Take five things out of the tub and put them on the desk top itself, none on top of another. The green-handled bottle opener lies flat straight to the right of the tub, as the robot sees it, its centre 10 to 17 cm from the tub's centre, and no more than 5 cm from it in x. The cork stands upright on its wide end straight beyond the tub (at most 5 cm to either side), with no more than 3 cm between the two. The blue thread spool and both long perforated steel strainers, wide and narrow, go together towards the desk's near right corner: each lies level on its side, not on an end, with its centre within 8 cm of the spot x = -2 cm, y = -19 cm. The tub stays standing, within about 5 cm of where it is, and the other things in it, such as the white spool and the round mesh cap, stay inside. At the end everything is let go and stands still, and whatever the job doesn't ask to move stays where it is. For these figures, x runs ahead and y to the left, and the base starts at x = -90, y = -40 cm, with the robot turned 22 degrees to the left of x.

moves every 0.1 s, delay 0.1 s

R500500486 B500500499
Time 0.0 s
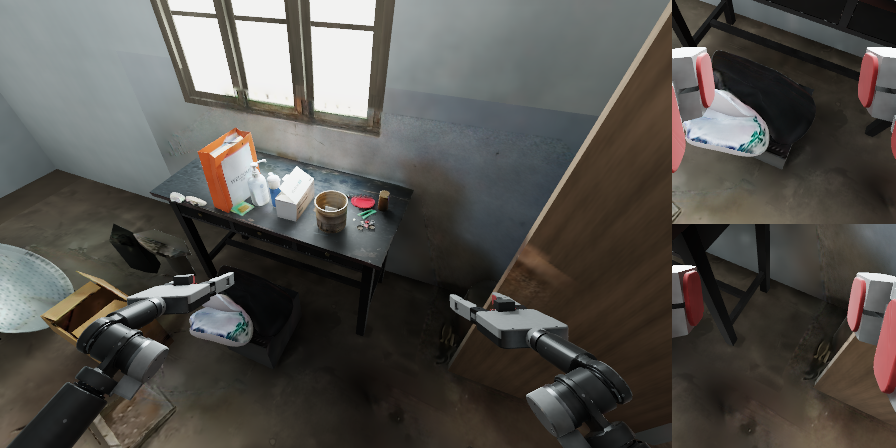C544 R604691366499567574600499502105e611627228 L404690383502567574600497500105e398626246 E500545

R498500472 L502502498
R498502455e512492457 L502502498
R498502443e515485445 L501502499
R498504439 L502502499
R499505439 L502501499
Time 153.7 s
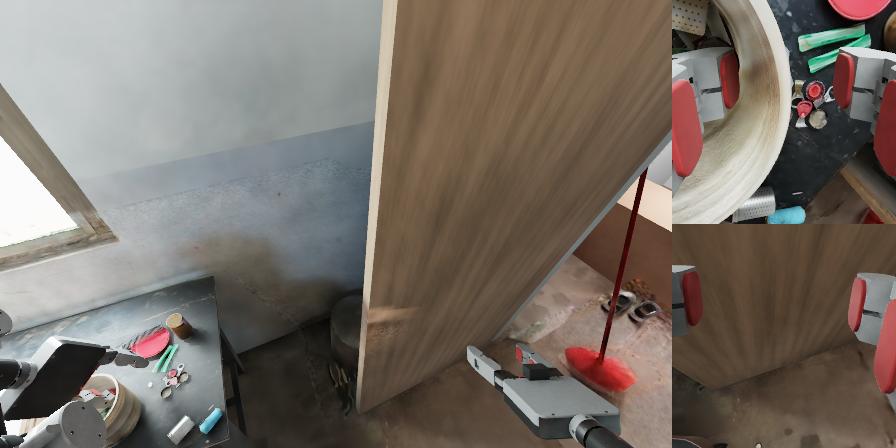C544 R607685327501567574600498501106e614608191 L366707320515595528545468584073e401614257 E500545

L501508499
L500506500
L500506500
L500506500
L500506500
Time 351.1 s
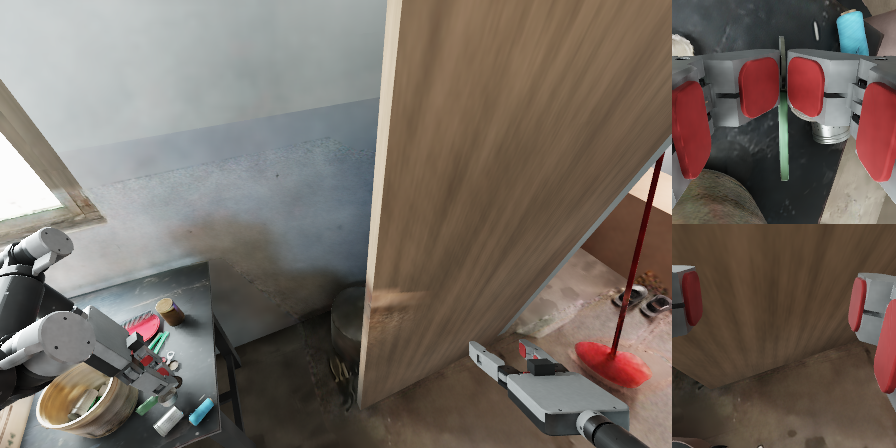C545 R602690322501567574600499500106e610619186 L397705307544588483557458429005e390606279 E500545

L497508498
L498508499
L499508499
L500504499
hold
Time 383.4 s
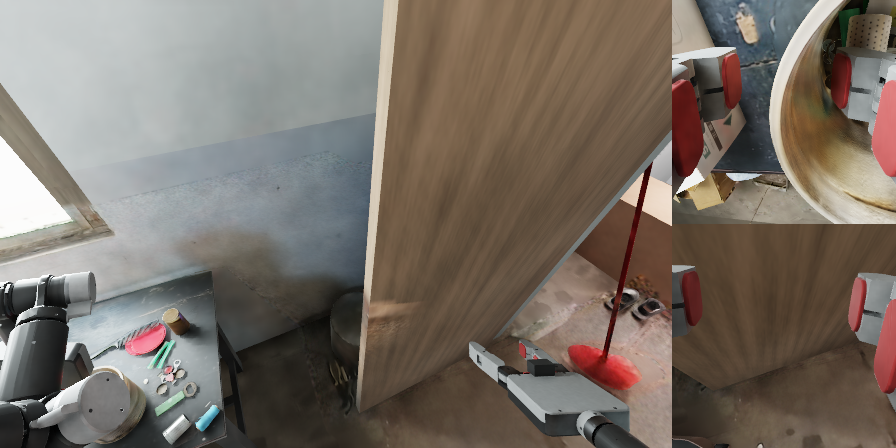C544 R603683327499567574600499503106e616611192 L338703296473596487596528509069e405612266 E500545

L498500497
hold
hold
hold
hold
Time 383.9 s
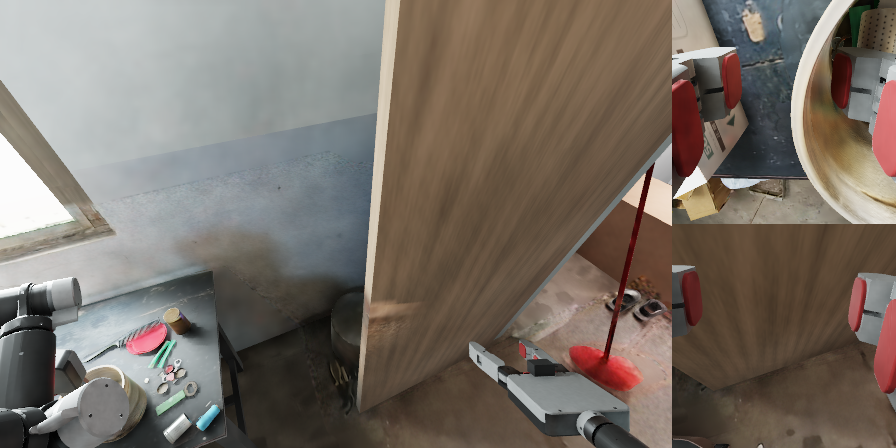C544 R603683327499567574600499503106e616611192 L337703295474596490596527511069e406614263 E500545

hold
hold
hold
hold
hold
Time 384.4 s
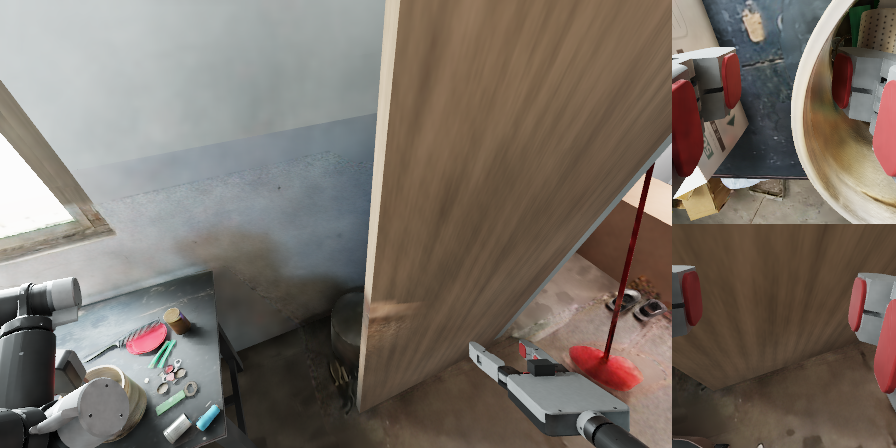C544 R603683327499567574600499503106e616611192 L337703295474596490596527511070e406614263 E500545

hold
hold
hold
hold
hold
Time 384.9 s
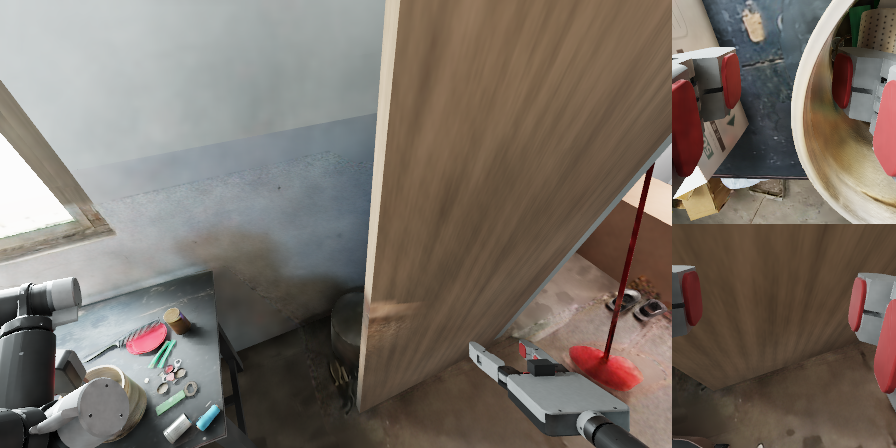C544 R603683327499567574600499503106e616611192 L337703295474596490596527511071e406614263 E500545

hold
hold
hold
hold
hold
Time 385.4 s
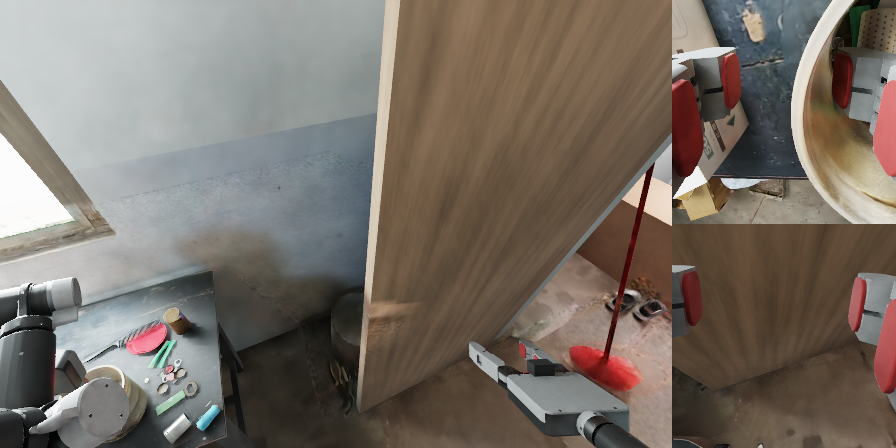C544 R603683327499567574600499503106e616611192 L337703295474596490596527511071e406614263 E500545

hold
hold
hold
hold
hold
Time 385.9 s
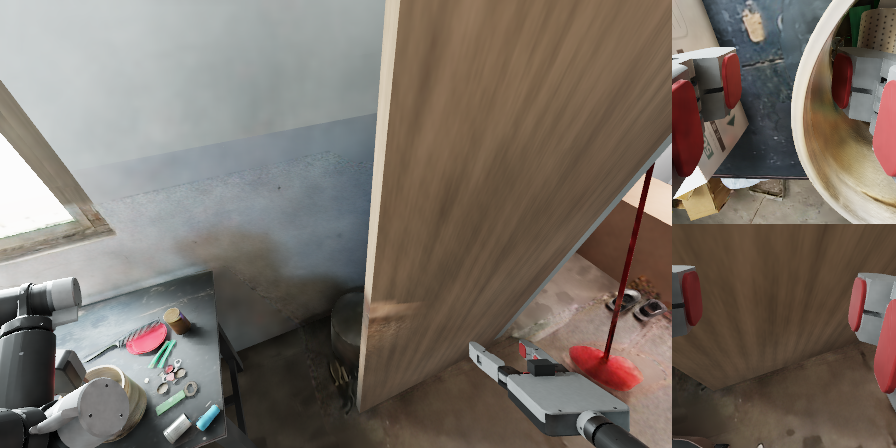C544 R603683327499567574600499503106e616611192 L337703295474596490596527511071e405614264 E500545

hold
L500505498500498492500
L500510496499496484500
L497509497499496486500
L497507498499497490500
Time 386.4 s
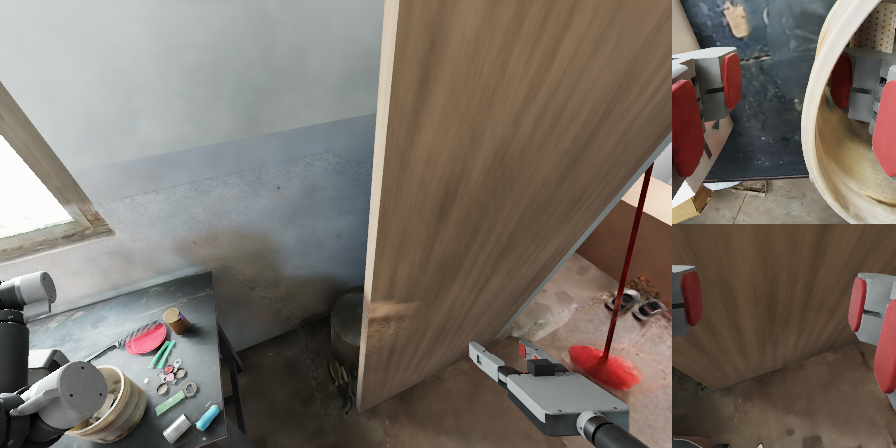C544 R603683327499567574600499503106e616611192 L337707293489599488598513513070e396611267 E500545

L499506498499497495500
L500504498500496499500
L503503498500493500500
L504502497500489500500
L505502496500488500500
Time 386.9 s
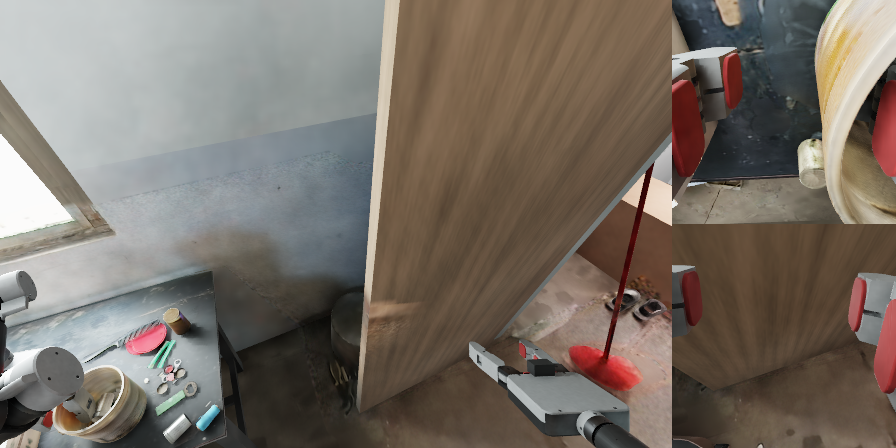C544 R603683327499567574600499503106e616611192 L338709292497599487597506524070e389608269 E500545

L505501496500488500500
L506501497500488500500
L505501497500488500500
L506501498500488500500
L507501499500487500500
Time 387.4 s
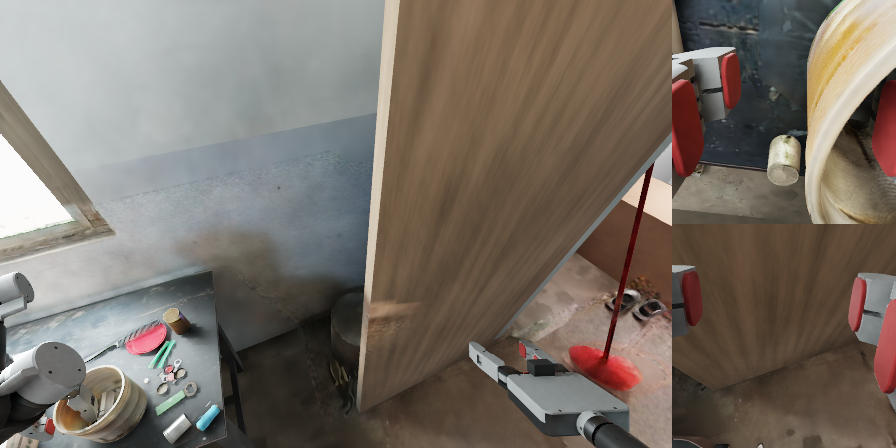C544 R603683327499567574600499503106e616611192 L340710290499599487589507546070e390607269 E500545

L507501500500487499500
L506500500500488499500
L505499499500488500500
L505499499500488500500
L502497498500493500500
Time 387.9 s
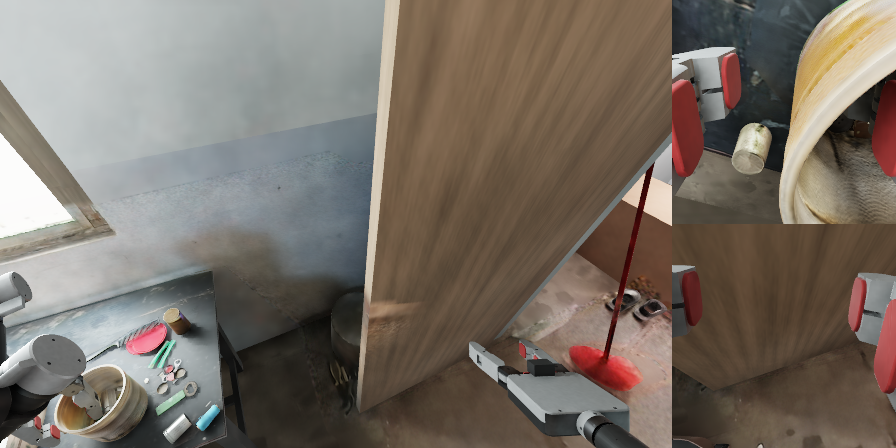C544 R603683327499567574600499503106e616611192 L343710290503599487575506566070e391606271 E500545

L498496497
L498498498
hold
hold
hold
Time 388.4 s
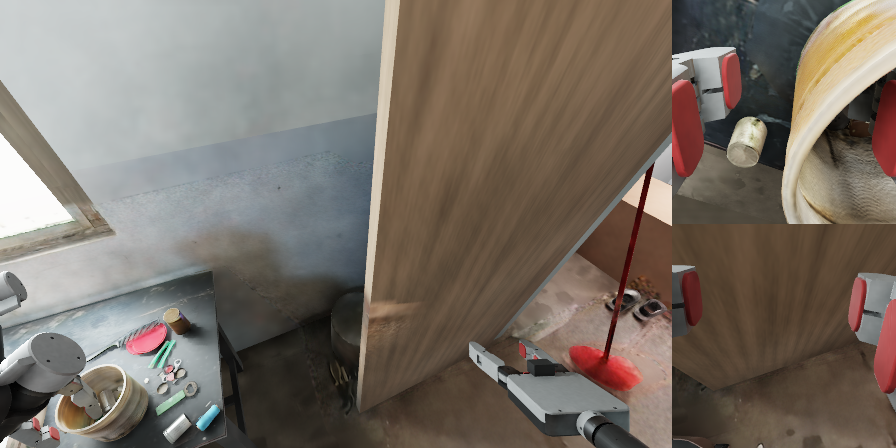C544 R603683327499567574600499503106e616611192 L344710289504599487572506569070e391606271 E500545

L500488500
L500476500
L500471502
L500469501
L500465501
L500461502
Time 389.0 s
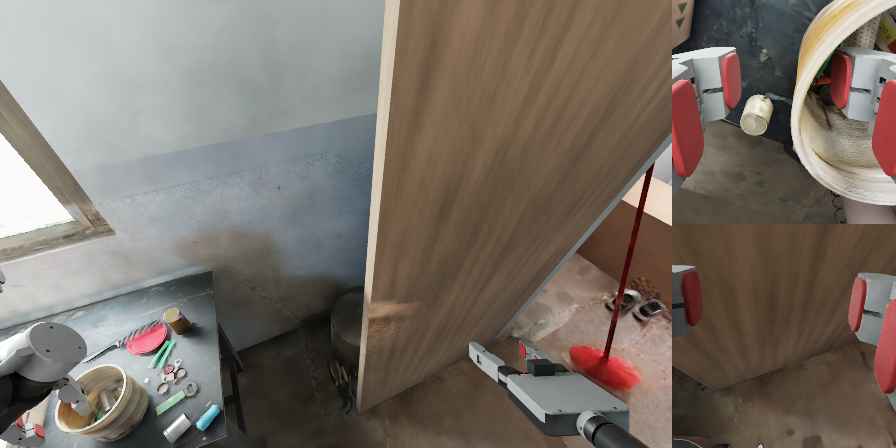C544 R603683327499567574600499503106e616611192 L344696288504599487572506569070e393604274 E500545

L505464506504500503500
L511468510507500505500
L525479518514500509508
L535488524519501513508
L534494518516501510505
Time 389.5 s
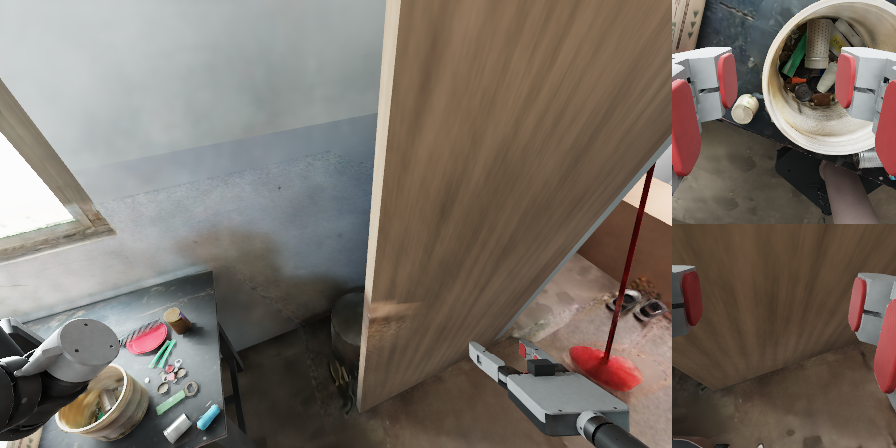C544 R603683327499567574600499503106e616611192 L350679295492600503572504570076e406604275 E500545

L527496513512501507505
L515498506506501503500
L506501500e504503494
hold
hold
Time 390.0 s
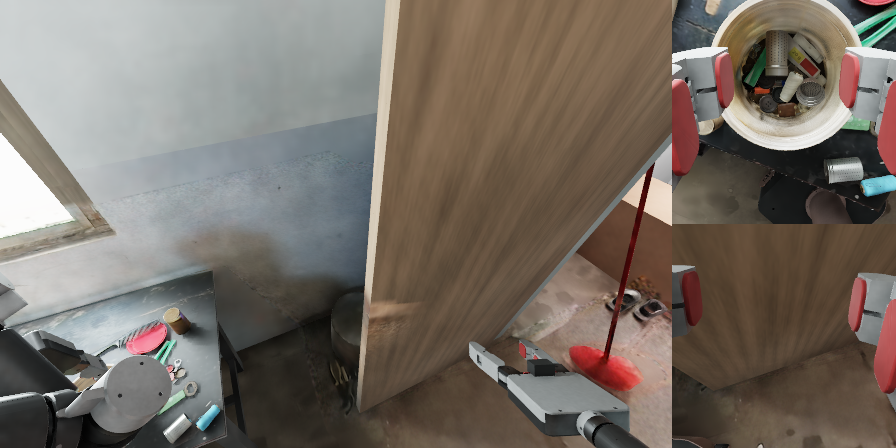C544 R603683327499567574600499503106e616611192 L359678299484597517572500569081e427606267 E500545

hold
hold
hold
hold
hold
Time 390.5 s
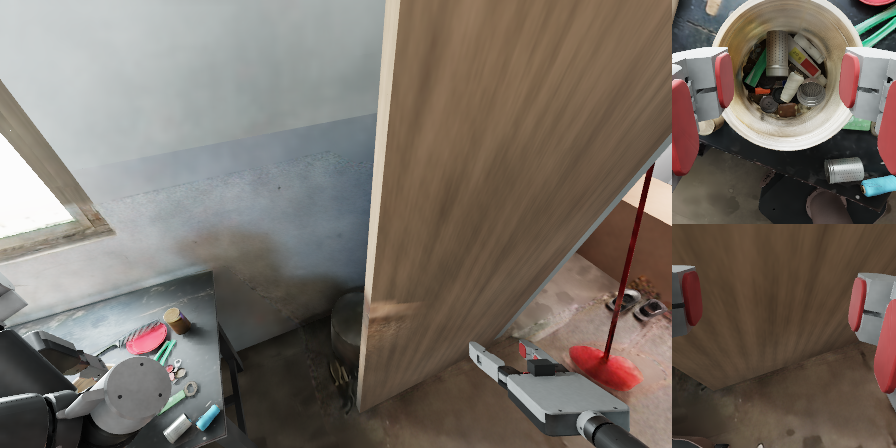C544 R603683327499567574600499503106e616611192 L359678299483597517572500569081e427607267 E500545

hold
hold
hold
hold
hold
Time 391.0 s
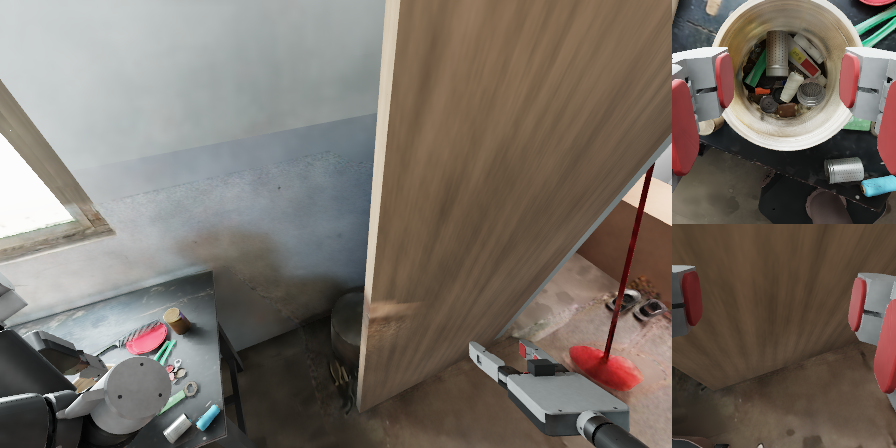C544 R603683327499567574600499503106e616611192 L359678299483597517572500569081e427607267 E500545

hold
hold
hold
hold
hold
